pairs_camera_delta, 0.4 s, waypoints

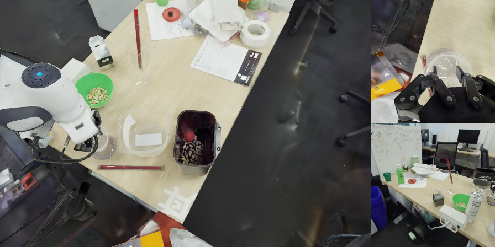R -298 57 793, 0 45 89, 18 -88 45, 47. Camera 845, 1 -46 -89

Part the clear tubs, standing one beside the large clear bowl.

position x=+4 y=-32 z=+19 rotation rx=+0.0 ry=+1.5 rz=+3.0 grip=+10
